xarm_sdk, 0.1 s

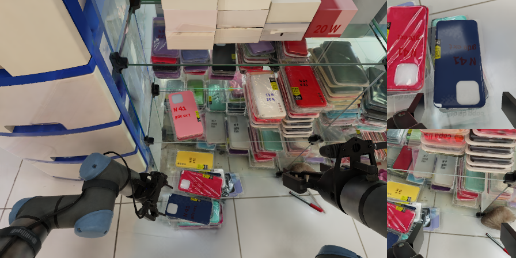R 342 -291 396, 57 6 -82, 12 -99 1, 88. L 323 69 128, -12 -55 -83, -97 22 0, 88. Camera 162 -19 916, 50 -1 -87, -1 -100 0
right.set_servo_cartesian([342.1, -290.5, 396.4, 179.5, -35.1, 7.2])
right.set_gripper_position(850)
left.set_servo_cartesian([322.6, 68.8, 128.1, -180.0, -34.0, -102.9])
left.set_gripper_position(850)

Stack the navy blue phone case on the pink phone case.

right.set_servo_cartesian([341.6, -290.2, 396.6, 179.6, -35.0, 7.2])
left.set_servo_cartesian([322.5, 65.8, 125.9, -179.7, -34.4, -104.0])
